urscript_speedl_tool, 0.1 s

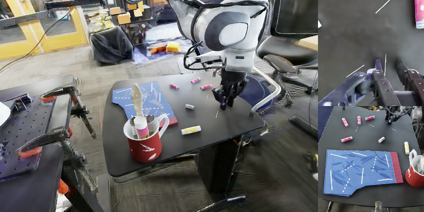R 206 401 495, -2 100 1, 88 1 48, 28. Camera 414, -5 61 79, 100 9 0

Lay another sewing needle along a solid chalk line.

speedl(in_tool([0.000, 0.000, 0.013, 0.00, 0.00, 0.00]), a=5)
rq_move(174)
